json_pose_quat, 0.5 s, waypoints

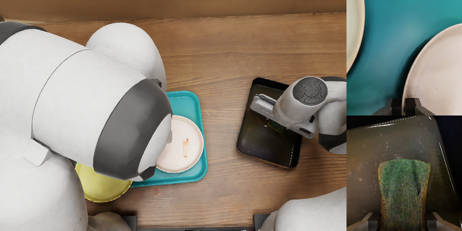R 339 -274 19, 9 -6 -99, -52 -85 0, 43. L 277 148 25, -2 -23 -97, -5 -97 23, 4. Camera 29 37 905, 36 2 -93, -1 -100 -3
{"right": {"position": [0.339, -0.274, 0.019], "rotation": [0.015, 0.961, -0.271, 0.052], "gripper": 0.043}, "left": {"position": [0.277, 0.148, 0.025], "rotation": [0.118, 0.993, -0.028, -0.005], "gripper": 0.004}}

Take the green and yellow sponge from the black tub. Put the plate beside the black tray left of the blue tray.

{"right": {"position": [0.337, -0.273, 0.028], "rotation": [0.014, 0.962, -0.268, 0.049], "gripper": 0.000}, "left": {"position": [0.278, 0.149, 0.025], "rotation": [0.120, 0.992, -0.028, -0.005], "gripper": 0.000}}
